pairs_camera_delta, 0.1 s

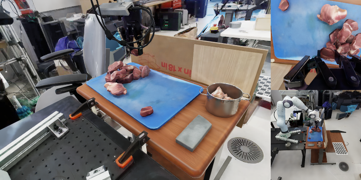R 3 -149 624, 11 84 53, -76 -28 59, 39. Camera 358, -11 -84 -54

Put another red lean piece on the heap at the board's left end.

position x=-18 y=-3 z=+14 rotation rx=-1.4 ry=-10.9 rz=-7.0 grip=-39
